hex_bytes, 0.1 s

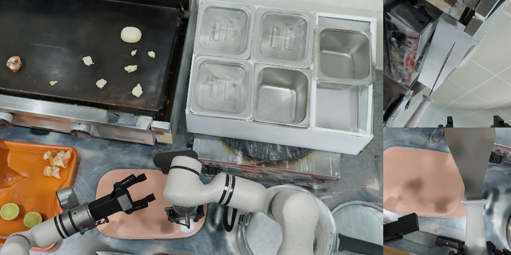R -14 1092 246, 0 100 0, 99 0 13, 37. L -114 1024 304, 91 -3 42, -25 -84 48, 63. Camera 1329, 0 91 42, 100 0 0

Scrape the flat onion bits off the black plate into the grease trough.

80A8007B47FE80284DFFF8017E28278137CF87D000
